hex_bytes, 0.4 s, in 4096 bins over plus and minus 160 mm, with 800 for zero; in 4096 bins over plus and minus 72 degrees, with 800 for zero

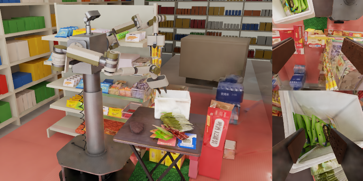R 213 693 1875, 40 79 46, 91 -28 -31, 43. L 169 451 2134, 3 100 -1, -94 3 33, 84. Camera 909, 0 34 94, 100 0 0

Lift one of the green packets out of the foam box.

7427A48EA8078157F9859800800800800800800000
